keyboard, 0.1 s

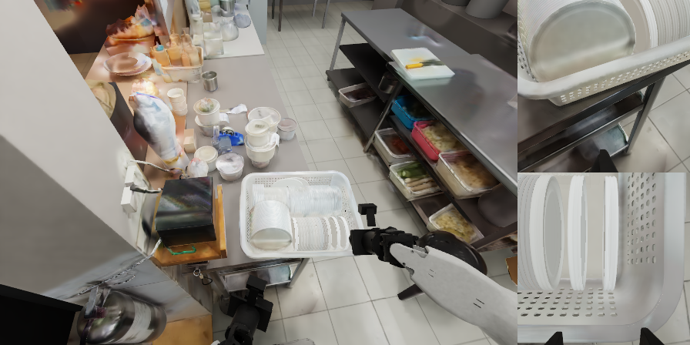R 306 693 278, -1 89 46, 100 -1 4, 39. L 2 693 142, 29 56 77, 93 0 -36, 0. Base. Head -8 53. Camera 896, 0 79 61, 100 0 0

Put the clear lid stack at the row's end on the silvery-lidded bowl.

B 5 1 0.0
